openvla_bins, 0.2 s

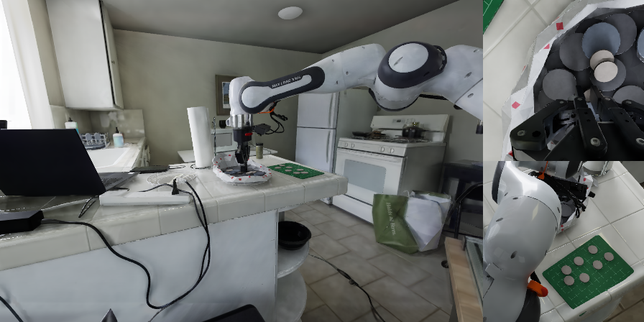R 10 30 835, 5 97 24, -31 25 -92, 15. Camera 237, -2 -98 -21

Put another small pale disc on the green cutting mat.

126 128 125 128 129 128 13
